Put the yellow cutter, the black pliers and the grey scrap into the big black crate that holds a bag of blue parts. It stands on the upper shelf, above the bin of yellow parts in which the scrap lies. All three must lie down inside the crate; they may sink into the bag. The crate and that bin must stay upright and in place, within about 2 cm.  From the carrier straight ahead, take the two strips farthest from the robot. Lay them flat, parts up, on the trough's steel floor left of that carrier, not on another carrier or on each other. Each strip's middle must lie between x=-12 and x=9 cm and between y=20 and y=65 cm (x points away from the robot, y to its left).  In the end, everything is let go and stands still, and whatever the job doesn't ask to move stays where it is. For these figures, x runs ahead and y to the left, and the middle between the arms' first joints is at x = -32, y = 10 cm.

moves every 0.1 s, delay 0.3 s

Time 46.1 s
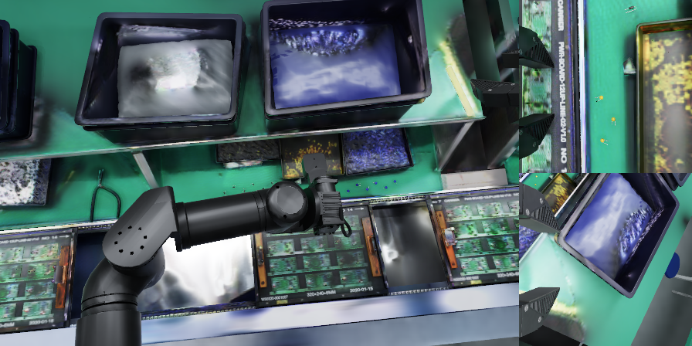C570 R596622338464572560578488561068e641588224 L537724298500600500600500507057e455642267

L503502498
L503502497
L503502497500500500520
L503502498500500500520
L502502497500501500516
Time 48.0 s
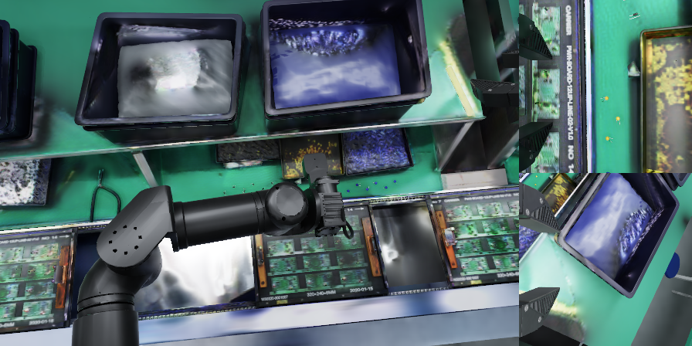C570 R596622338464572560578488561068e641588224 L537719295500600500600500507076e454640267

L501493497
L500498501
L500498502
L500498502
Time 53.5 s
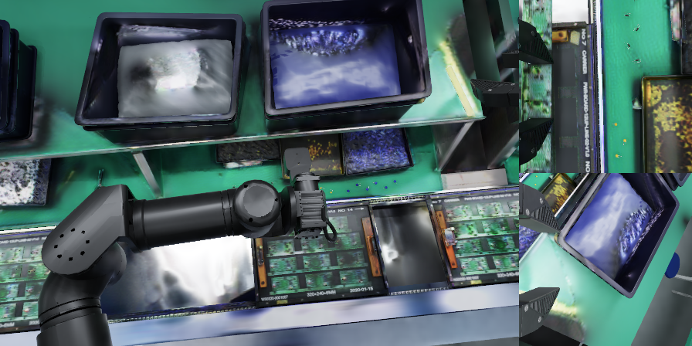C570 R596622338464572560578488561068e641588224 L518706292499600500600501507066e435632263

L427499491
L427499491500499500490
L427499492e453486452
L431509493e462489454
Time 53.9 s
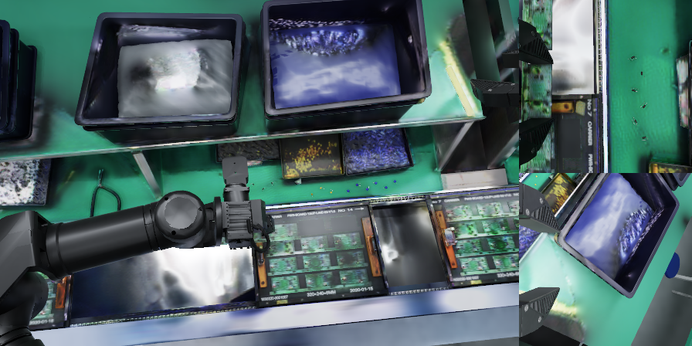C570 R596622338464572560578488561068e641588224 L488706287498600500600502507066e411628250

L433518494
L452537494
L471550497
L487560494
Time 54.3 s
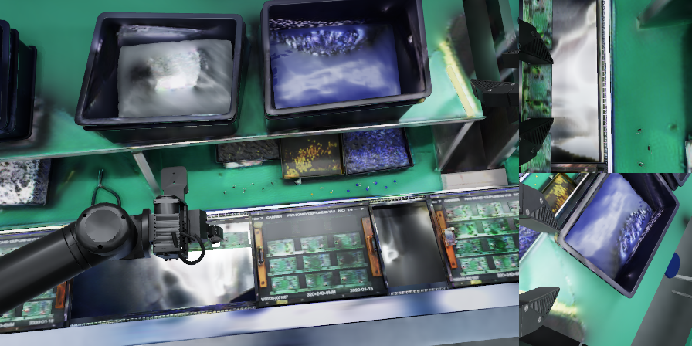C570 R596622338464572560578488561068e641588224 L460710283499600500600501507066e396627234

L493562495
L498559496
L498556496
L498540497
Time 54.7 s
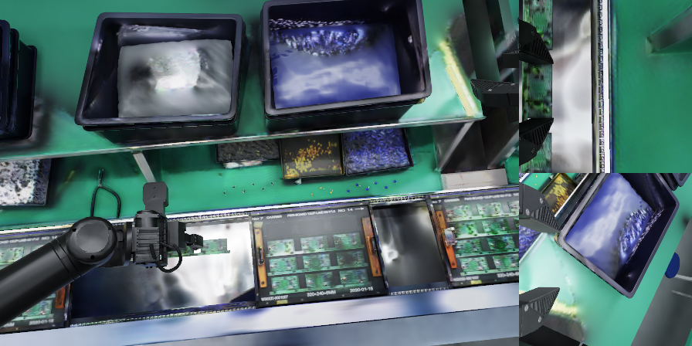C570 R596622338464572560578488561068e641588224 L453732283499600501600501507066e394632230

L498525497e506505508
L499514501e504501506
L498510502
L499505503500499500514
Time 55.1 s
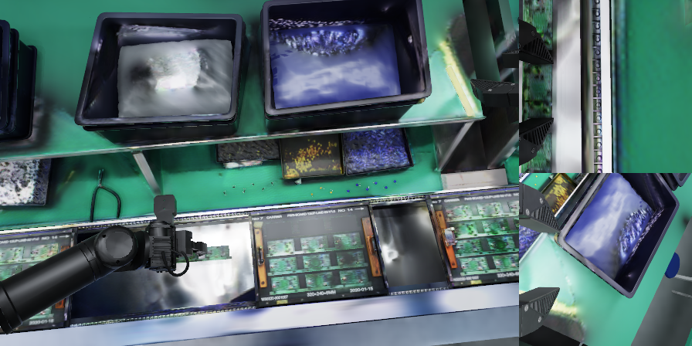C570 R596622338464572560578488561068e641588224 L453749282499600499600501508066e397638234

L500502500500499500512
L500500500500499500510
hold
hold
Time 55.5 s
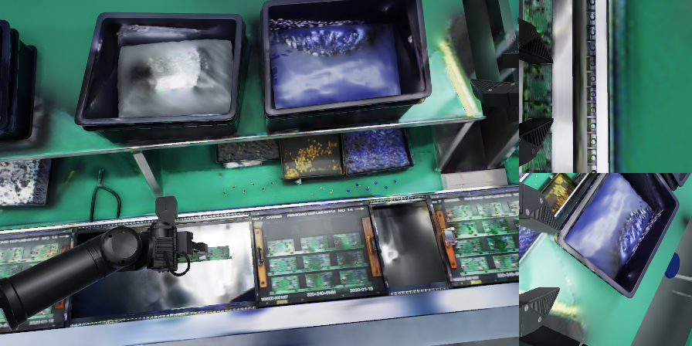C570 R596622338464572560578488561068e641588224 L452751282498600499600502508074e398638235

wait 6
L500492501
L500484501
L494473504504502499500
L488467505507504499500
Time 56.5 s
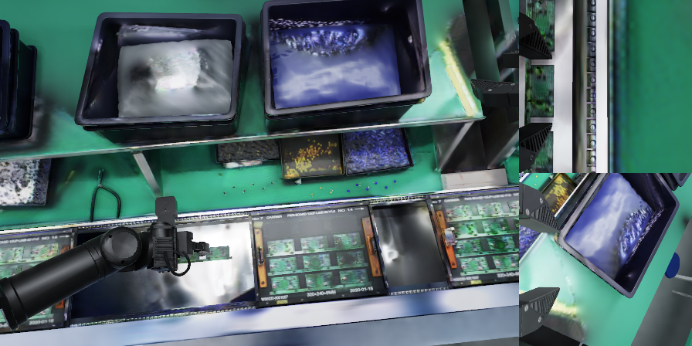C570 R596622338464572560578488561068e641588224 L452751281498600499600502509077e397638233

L477454507510506499492
L471443509513509498492
L466438512515509498487
L465439512516509498491
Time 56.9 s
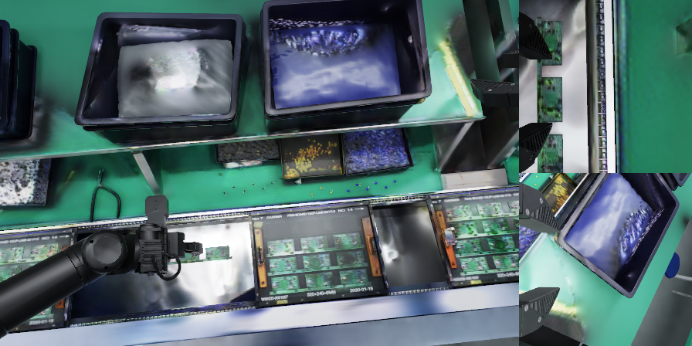C570 R596622338464572560578488561068e641588224 L446738282499600506600501504076e392633224

L458447520519507499485
L450454525522505499489
L445470530524502498482
L443482534526500498486
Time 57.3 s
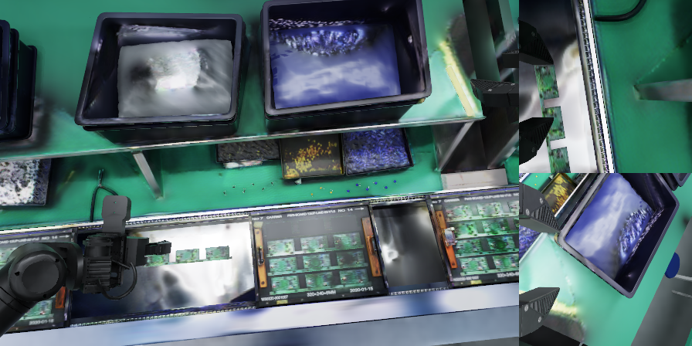C570 R596622338464572560578488561068e641588224 L430716286502596528600500491062e385630202

L446494533524499498481
L449501530522498498487
L460506520515498498487
L471507512510499499492
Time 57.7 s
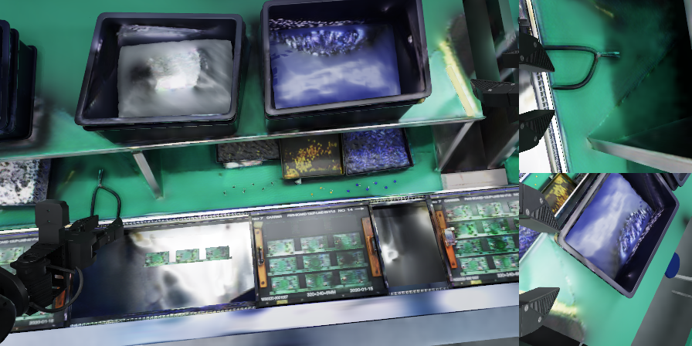C570 R596622338464572560578488561068e641588224 L407706300504579561599503490043e385632183

L486503507505499500495
L495504500
hold
hold
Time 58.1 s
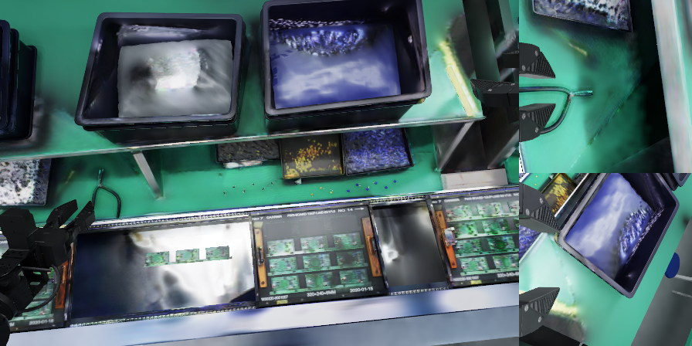C570 R596622338464572560578488561068e641588224 L394708306503567574600504493030e386634178

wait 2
L501509504
L502517507500499499500
L501524507
L500525507
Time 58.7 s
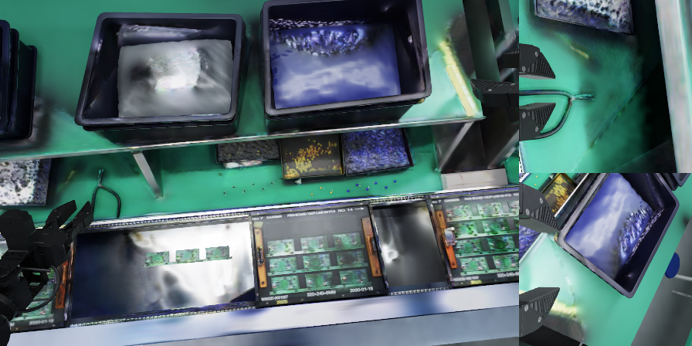C570 R596622338464572560578488561068e641588224 L394708307503567574600504493030e386634180

L500518506
L499512504
L499506502
L499504501
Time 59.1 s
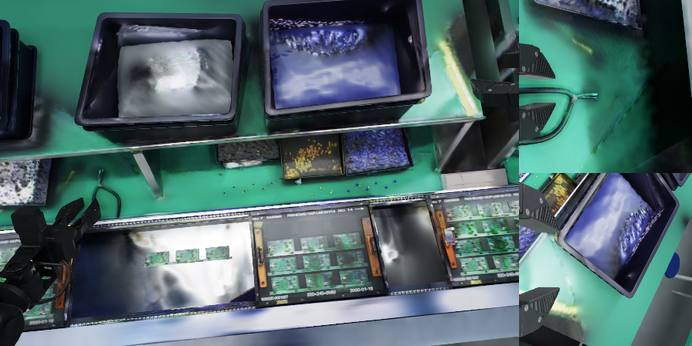C570 R596622338464572560578488561068e641588224 L395717310503567574600503494030e385633185

L499502501499499500470
L499501501500499500470
L500500500500500500479
L500500500500500500492
